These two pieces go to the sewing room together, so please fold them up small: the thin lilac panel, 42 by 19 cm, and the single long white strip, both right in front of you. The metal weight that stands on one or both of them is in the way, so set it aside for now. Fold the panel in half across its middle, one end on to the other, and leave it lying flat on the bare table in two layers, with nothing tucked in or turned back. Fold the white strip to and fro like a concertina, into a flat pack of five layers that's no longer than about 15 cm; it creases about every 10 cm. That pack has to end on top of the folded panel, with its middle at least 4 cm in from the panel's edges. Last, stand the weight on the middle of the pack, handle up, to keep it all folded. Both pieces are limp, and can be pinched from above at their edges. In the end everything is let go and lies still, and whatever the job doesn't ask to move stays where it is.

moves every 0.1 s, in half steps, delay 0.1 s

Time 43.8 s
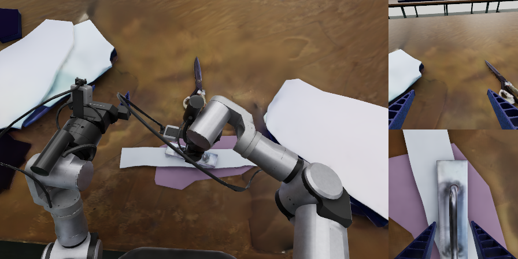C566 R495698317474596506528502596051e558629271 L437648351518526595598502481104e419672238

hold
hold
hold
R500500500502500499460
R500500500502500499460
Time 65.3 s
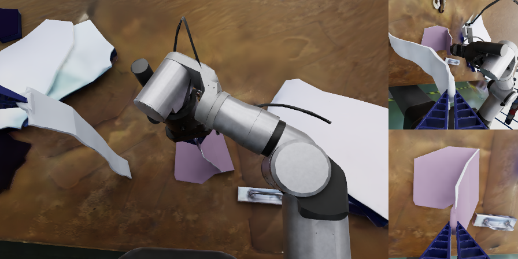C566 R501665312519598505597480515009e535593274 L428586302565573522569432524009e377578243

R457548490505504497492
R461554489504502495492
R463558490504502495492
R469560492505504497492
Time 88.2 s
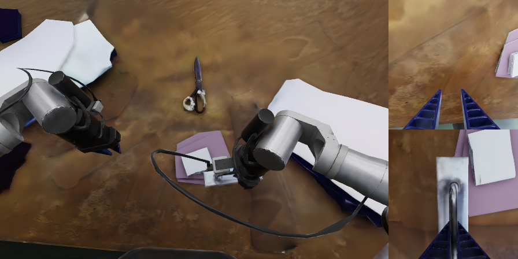C566 R526685296475597494487503599009e588600257 L437677310520598501597480513029e382604262

R437488541503490503492
R437488541503490503492e450520540
R435488540501490502492e446522539
R435490540501490502492
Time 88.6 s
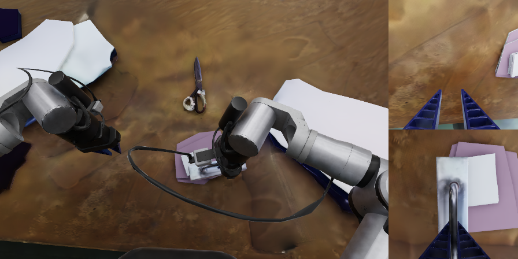C566 R513685302475596492479503598009e577604265 L437677310520598501597480513029e382604262

R438492539504492501492
R444492537504492501492
R462492527503494503492
R481506518501498502492
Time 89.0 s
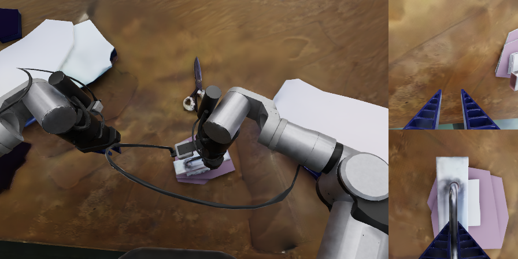C566 R503686308475596491473502596009e567607271 L437677310520598501597480513029e382604262

R486516513
R489520509
R492514508502498501492e493522502
R492508508e494520500
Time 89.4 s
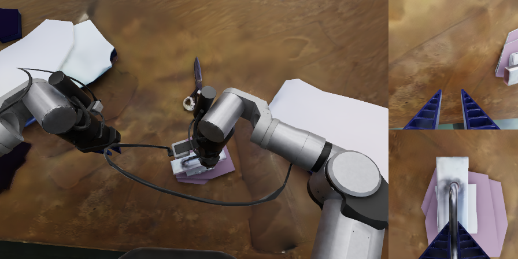C566 R502691309476597491471502596009e564609272 L437677310520598501597480513029e382604262

R490504506
R494504509
R496504507
R495506505
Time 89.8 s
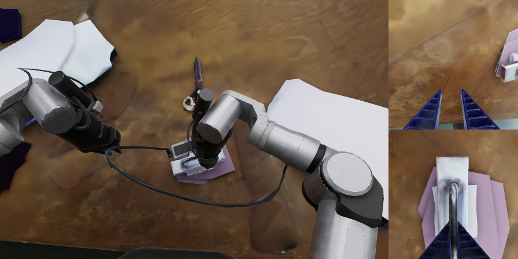C566 R501693309475596490471502596009e563612272 L437677310520598501597480513029e382604262

R496504505
R495498505
R496496505
R496496505
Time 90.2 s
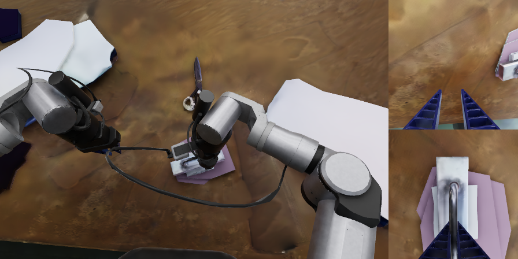C566 R501694309475596490471502596009e563613272 L437677310520598501597480513029e382604262

R497496503
R497496503
R497496503
R499496504
R499496502
R499500502
R499504502
R500504500500500500532
R500502500500500500532
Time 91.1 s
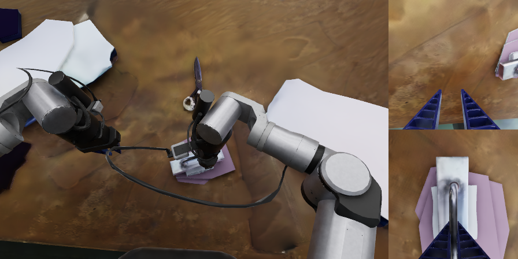C566 R500694310474596492471501596017e563613272 L437677310520598501597480513029e382604262

R503506497500500500522
R505510495
R508510494
R505508495
